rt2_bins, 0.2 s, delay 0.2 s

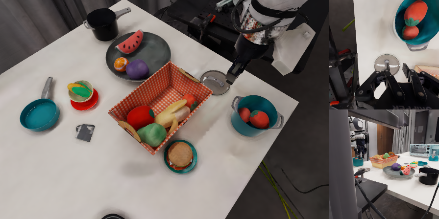R 413 103 106, -3 -1 -100, 100 -6 -3, 40. Camera 811 119 550, -37 -26 -89, -56 83 0

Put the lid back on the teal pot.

0 124 119 124 128 128 128 140
